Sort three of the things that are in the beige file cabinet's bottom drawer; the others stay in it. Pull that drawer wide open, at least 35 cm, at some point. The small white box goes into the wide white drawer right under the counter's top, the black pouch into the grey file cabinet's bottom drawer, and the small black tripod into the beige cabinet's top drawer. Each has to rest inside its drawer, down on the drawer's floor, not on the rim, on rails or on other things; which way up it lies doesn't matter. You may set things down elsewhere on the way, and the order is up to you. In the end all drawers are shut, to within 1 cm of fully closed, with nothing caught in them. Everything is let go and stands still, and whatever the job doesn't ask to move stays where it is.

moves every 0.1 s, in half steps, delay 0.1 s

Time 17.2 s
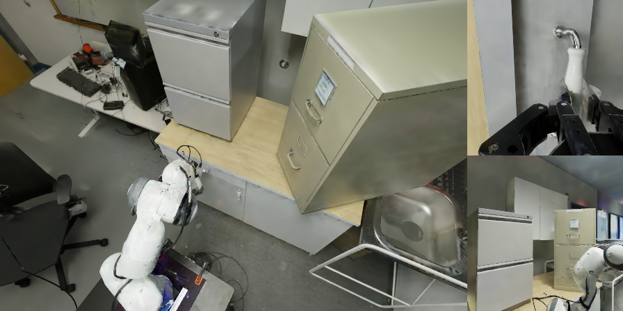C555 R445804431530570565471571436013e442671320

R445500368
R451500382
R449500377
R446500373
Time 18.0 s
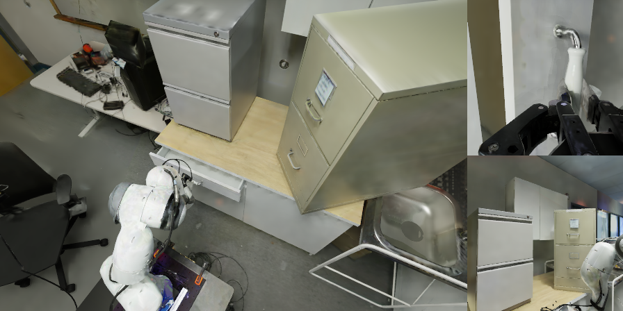C555 R435804410530570565471571436013e435661312

R445500368
R451500382
R450500380
R447500376
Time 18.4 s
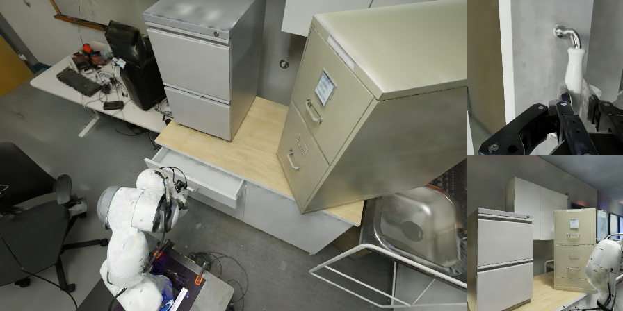C555 R430804399530570564471571436013e430657308

R445500368
R452500385
R452500380
R451500382
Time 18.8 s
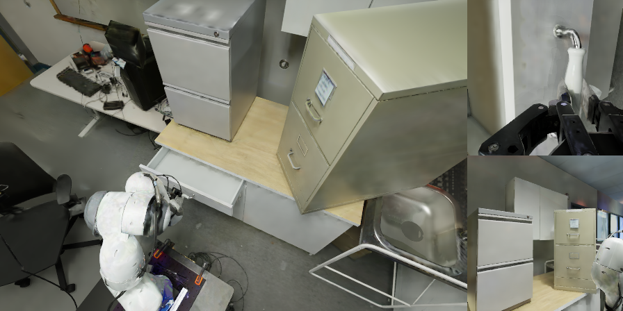C555 R424804388530570564471571436013e426653304

R453500383
R456500389
R464500406
R469500418
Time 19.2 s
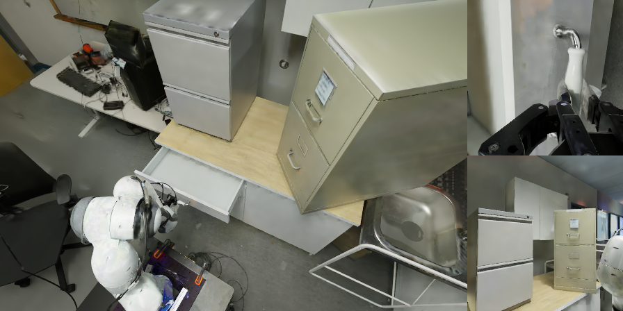C555 R420804378529571564471571436013e421650300

R472498426
R476498430
R476498435
R479498438
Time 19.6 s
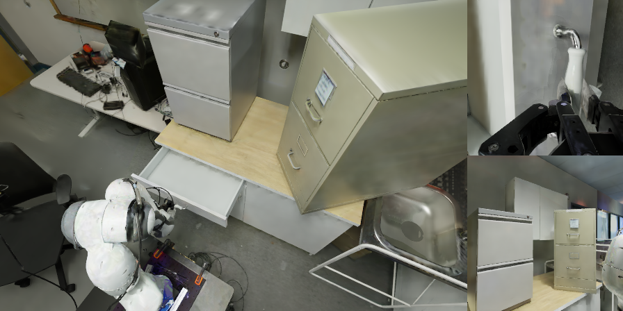C555 R417804373529571564471571436013e417649297

R480498441
R482498442
R481498444
R484498447
